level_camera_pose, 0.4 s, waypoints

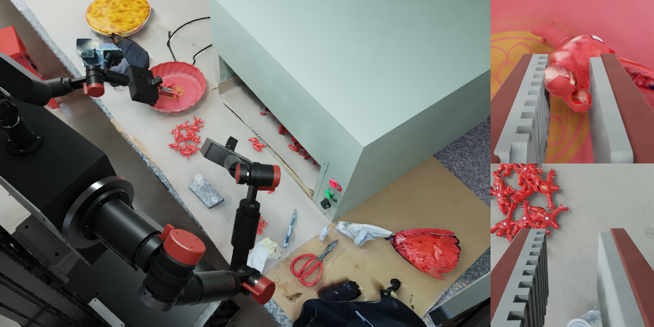R -70 1047 709, -22 69 69, 85 48 -22, 14. L -285 1211 1088, 75 61 24, 30 0 -95, 11. Camera 1248, 0 84 54, 100 0 0
R482762427478569569585548478014 L429803522575561524530500405011

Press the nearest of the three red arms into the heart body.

hold
